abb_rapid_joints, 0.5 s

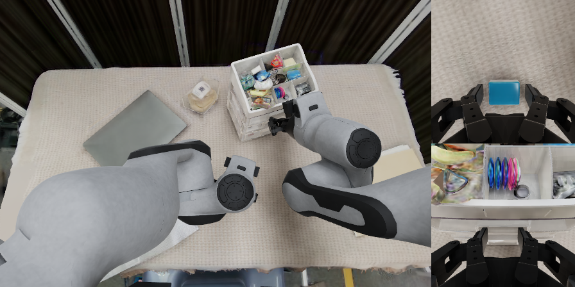R joints -32 20 31 -142 -26 194 -45, 592 -176 144, 55 22 -80, 37 -93 0, 43. L joints -10 23 -19 -141 53 168 -107, 394 -44 28, 17 -5 -98, -29 -96 0, 58. Camera 260 8 831, 34 1 -94, 3 -100 0
T_ROB_R: MoveAbsJ [-32.4,19.6,31.3,-142.1,-26.3,193.6,-45.0], vmax, fine, tool0;
T_ROB_R: g_MoveTo 43.2;
T_ROB_L: MoveAbsJ [-10.3,22.8,-19.4,-141.1,52.9,168.3,-107.2], vmax, fine, tool0;
T_ROB_L: g_MoveTo 57.8;

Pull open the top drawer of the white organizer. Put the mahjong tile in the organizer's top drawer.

T_ROB_R: MoveAbsJ [-31.7,19.8,30.6,-142.1,-26.0,193.9,-45.3], vmax, fine, tool0;
T_ROB_R: g_MoveTo 54.1;
T_ROB_L: MoveAbsJ [-9.3,22.7,-20.5,-141.2,51.3,167.9,-105.6], vmax, fine, tool0;
T_ROB_L: g_MoveTo 0.1;
